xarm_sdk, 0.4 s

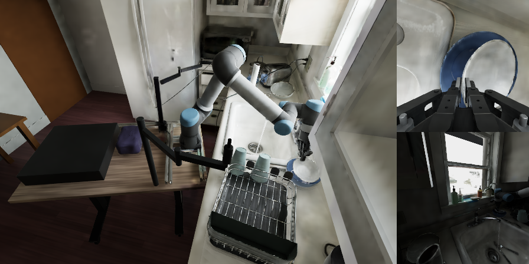R 579 -319 110, -1 -29 -96, -6 -96 29, 6. Camera -25 -951 877, 6 75 -66, 100 -8 0
arm.set_servo_cartesian([579.1, -318.7, 109.6, 163.2, -0.5, -3.5])
arm.set_gripper_position(57)

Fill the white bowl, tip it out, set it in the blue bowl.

arm.set_servo_cartesian([578.2, -318.7, 76.8, 164.1, -0.3, -3.5])
arm.set_gripper_position(1)
